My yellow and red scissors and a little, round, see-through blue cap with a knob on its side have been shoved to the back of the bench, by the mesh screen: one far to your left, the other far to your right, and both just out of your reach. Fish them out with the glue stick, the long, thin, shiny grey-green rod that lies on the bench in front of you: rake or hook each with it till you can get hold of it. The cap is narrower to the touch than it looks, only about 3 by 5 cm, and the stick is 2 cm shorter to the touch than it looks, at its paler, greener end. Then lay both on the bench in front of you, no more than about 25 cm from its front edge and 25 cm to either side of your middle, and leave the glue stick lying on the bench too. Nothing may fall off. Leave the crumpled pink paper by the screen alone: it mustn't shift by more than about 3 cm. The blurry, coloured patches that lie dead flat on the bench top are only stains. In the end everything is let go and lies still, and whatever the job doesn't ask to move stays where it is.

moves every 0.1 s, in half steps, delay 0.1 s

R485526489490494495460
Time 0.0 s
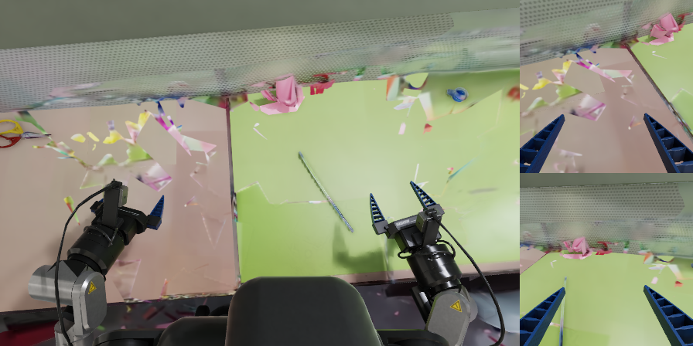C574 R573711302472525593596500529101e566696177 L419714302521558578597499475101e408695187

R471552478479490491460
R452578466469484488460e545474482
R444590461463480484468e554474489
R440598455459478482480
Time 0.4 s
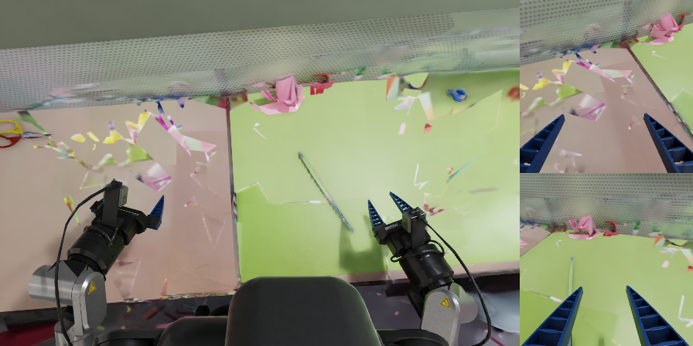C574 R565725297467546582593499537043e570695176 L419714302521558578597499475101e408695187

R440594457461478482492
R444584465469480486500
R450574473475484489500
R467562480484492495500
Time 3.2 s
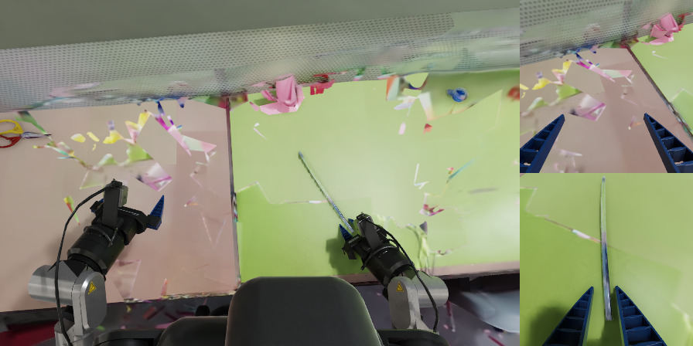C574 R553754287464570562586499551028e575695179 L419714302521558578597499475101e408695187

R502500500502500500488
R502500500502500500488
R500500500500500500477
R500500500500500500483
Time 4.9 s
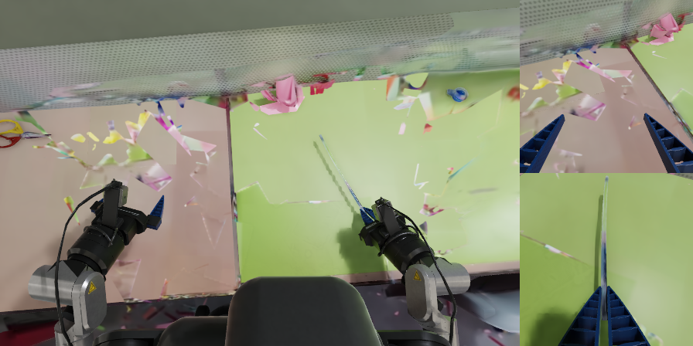C574 R570745298472570566589494544007e583695187 L419714302521558578597499475101e408695187

R623492552507520486494
R623490552507520486494
R623492550505518486494
R623492552505518486494
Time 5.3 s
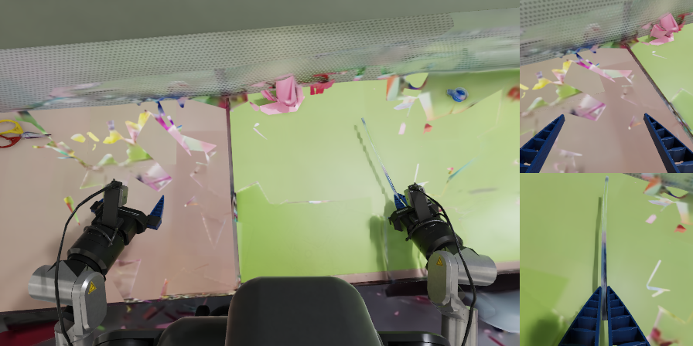C574 R594744308489570571593483532007e588695194 L419714302521558578597499475101e408695187

R623496552505520484494
R623496552505520484494
R621496552505518486494
R623496554503518486494
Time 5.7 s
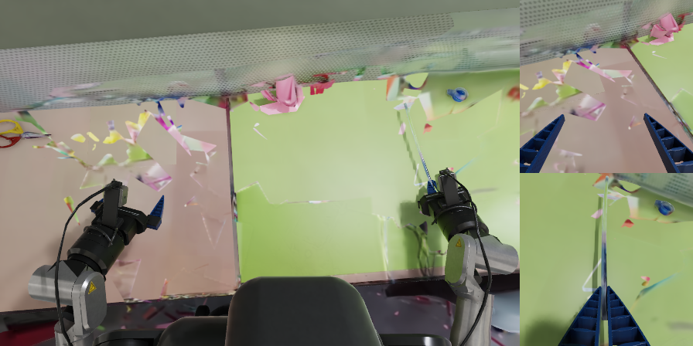C574 R619744317506568573594472518007e593695204 L419714302521558578597499475101e408695187

R623498552503520486494
R621498554503520486494
R611500548503518486494
R599498547503516488494
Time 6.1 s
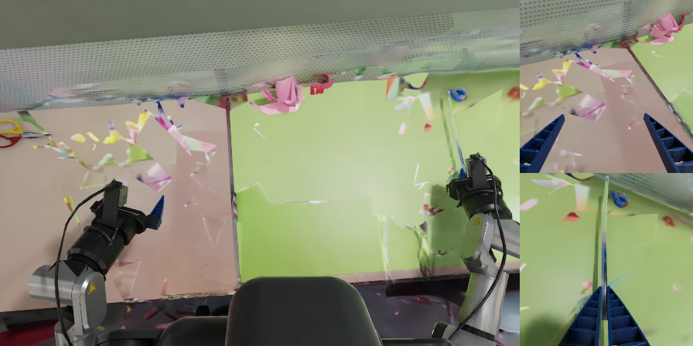C574 R644744326524565572592462504006e596693217 L419714302521558578597499475101e408695187

R570500534502510492494
R549498525502506494494
R523498515
R506500508
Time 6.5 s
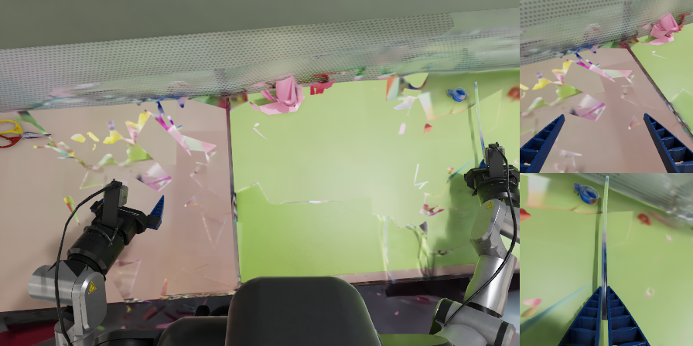C574 R655745331531563571591457499006e598690226 L419714302521558578597499475101e408695187

R498500504
hold
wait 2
R497510512496502502494
R495520522492504504494
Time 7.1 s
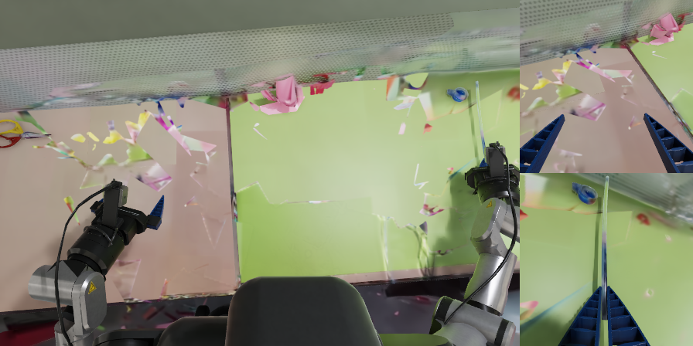C574 R655746332531564570591458499006e598690229 L419714302521558578597499475101e408695187

R493524528490504505494
R493524528490504505494
R491514521494494498494
R489504515498484492494
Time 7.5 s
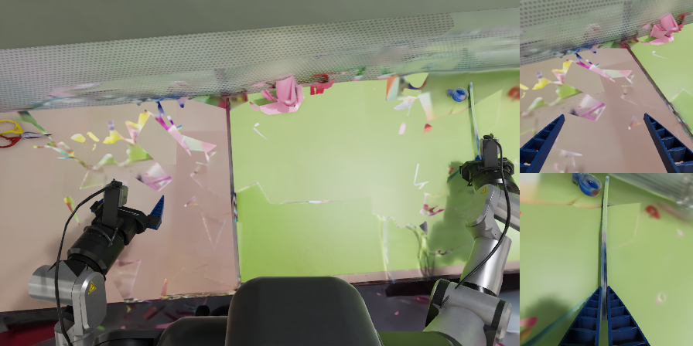C574 R654750337530569566591459501006e597688236 L419714302521558578597499475101e408695187

R490504509499480486494
R486506505499478484494
R478506503501474486494
R472502505501470488494
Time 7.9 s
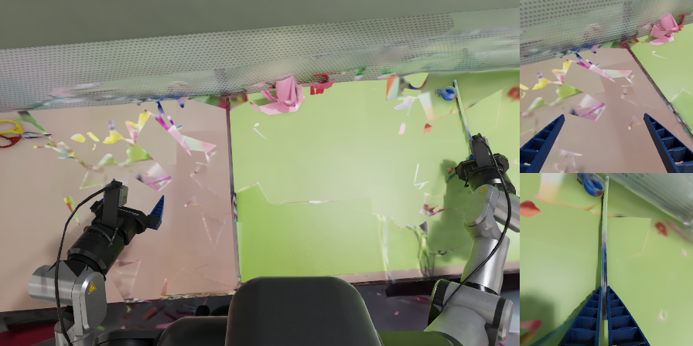C574 R650750339525566571585450516006e598687235 L419714302521558578597499475101e408695187

R468502504500472492494
R464504502500476498494
R462504498500476500494
R462504498500476500494
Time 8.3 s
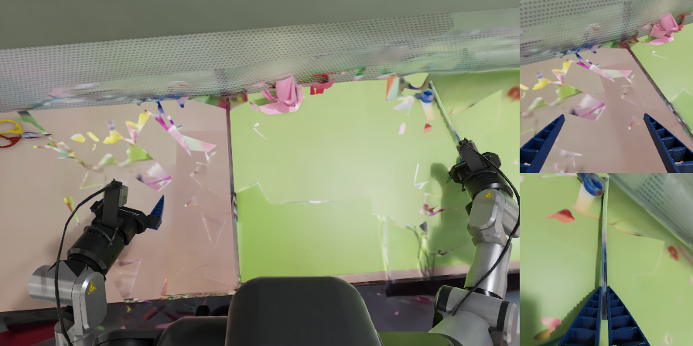C574 R643750340513564575579447532006e599687233 L419714302521558578597499475101e408695187

R462502496500476500494
R460502494498476500494
R461502490498476500494
R459500490500476500494
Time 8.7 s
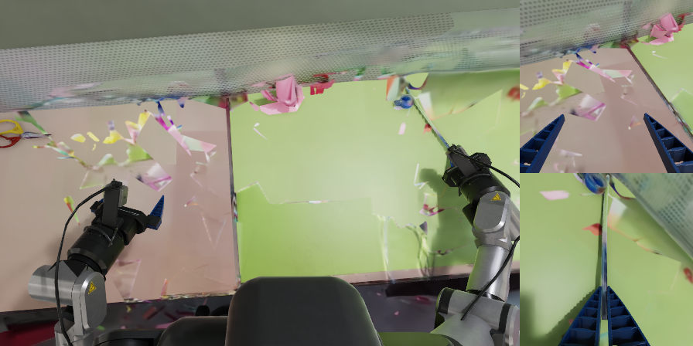C574 R634751339499565576571447546006e600687232 L419714302521558578597499475101e408695187

R463500484500478502494
R465500480500476502494
R467502478500476500494
R471502476500478500494
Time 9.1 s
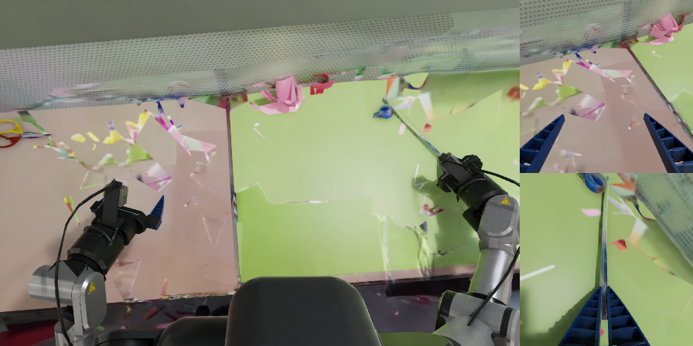C574 R626751336485565575562447558006e600687230 L419714302521558578597499475101e408695187

R468502472500478502494
R468500470498478502494
R466500462492484506494
R462500456487488511494
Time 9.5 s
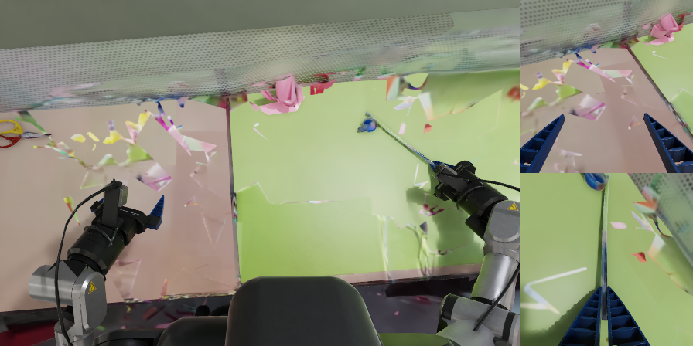C574 R618751330473566570554450568006e601687227 L419714302521558578597499475101e408695187

R457502448485494513494
R455502442485498513494
R470504458488498509494
R470504458488500509494
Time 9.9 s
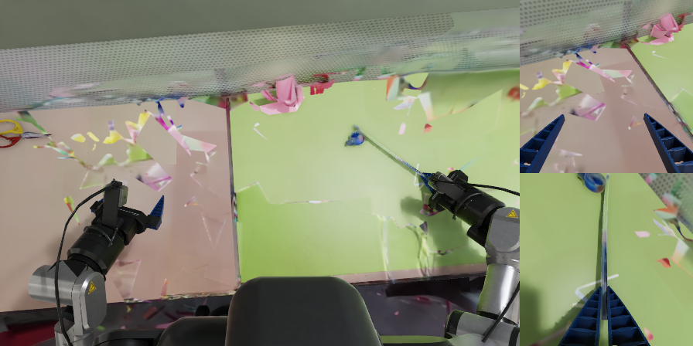C574 R611752320465570563556462574006e603687220 L419714302521558578597499475101e408695187

R459500450487502511494
R468504456488498507494
R472504459490498507494
R468500460488500509494
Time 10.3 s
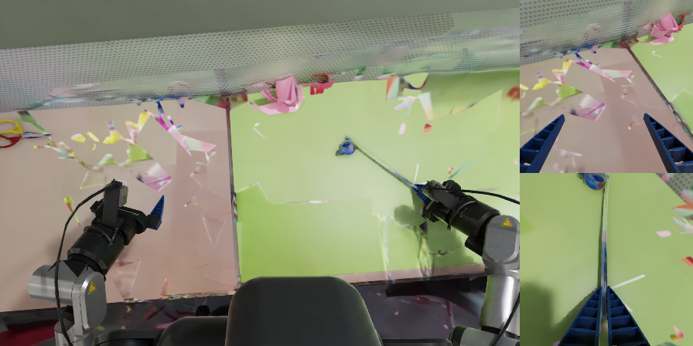C574 R604752312461572557558472576006e603686214 L419714302521558578597499475101e408695187

R476502469492500506494
R485488479494500504494
R483474477494502504494
R489452485
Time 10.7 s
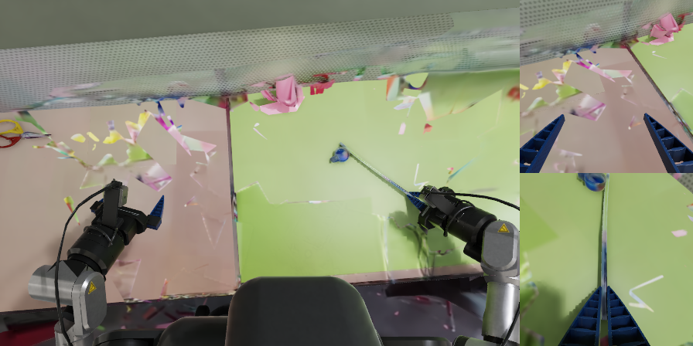C574 R599749307458573553560479577006e604685210 L419714302521558578597499475101e408695187

R498440492
R504458500
R502486500
hold
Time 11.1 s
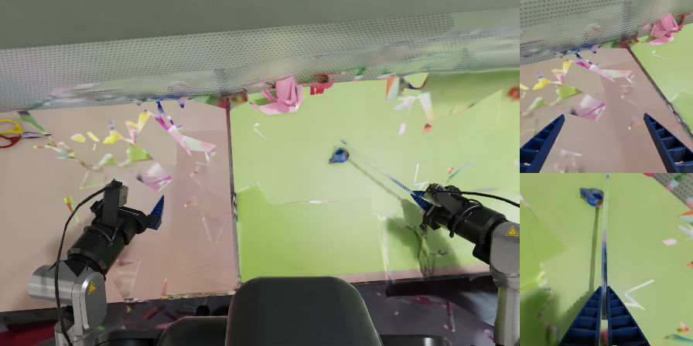C574 R599742306458573553560479577006e606682207 L419714302521558578597499475101e408695187

hold
hold
R474500501498490502494 L522508501502514498460
R446500503496482502494 L544518504502528498460
R420498508494474502494 L562530503502540496460
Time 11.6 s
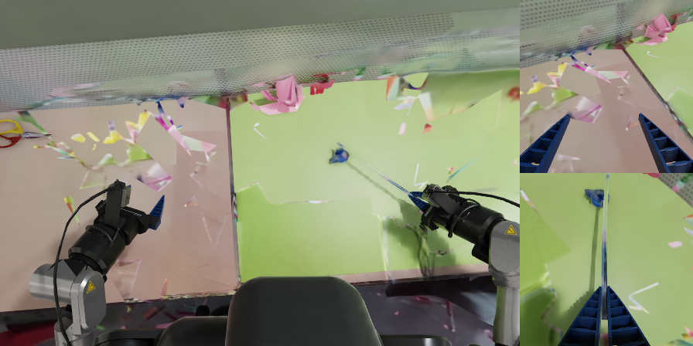C574 R594742306454574549556481581006e606682209 L423716302529558577594499466069e406694189

R406496507492470502494 L576530506504550494471
R400496509492468502494 L580532506504552494484
R398496509492468502494 L581532508504550494495
R398496509492466502494 L582532506504550494500
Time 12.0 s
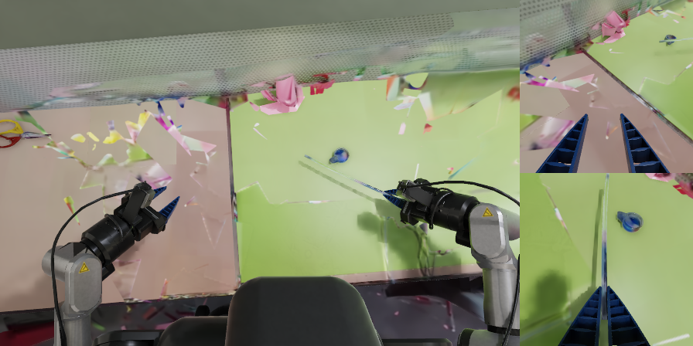C574 R575742307444576533538487592006e606683219 L439722303557554562575497434041e402694197

R398496511494466502494e498490568 L580532506504552494500
R398498511492468504494e494488572 L580532506504552494500
R404498507492468502494 L581530508504552496500
R402496509492468502494 L582530506504552496500
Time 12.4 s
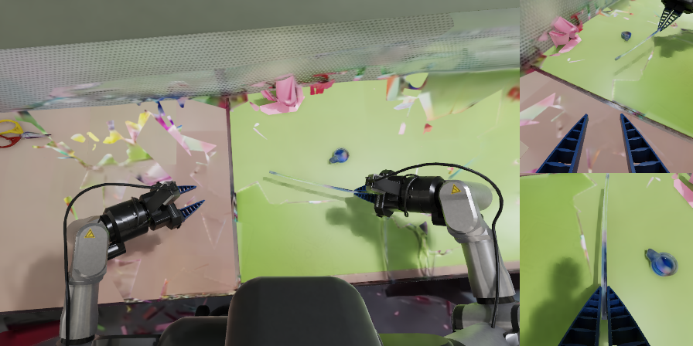C574 R555742308436576515516494599006e603682232 L456729304578550538545498411041e401696213

R398496511492468502494 L583528508506552494500
R396496511492468504494e463488588 L580532506504546494500e511490600
R396496511494468504494e457480588 L579532508502538496500e515486593
R440500507496478500494 L564538505500524500500
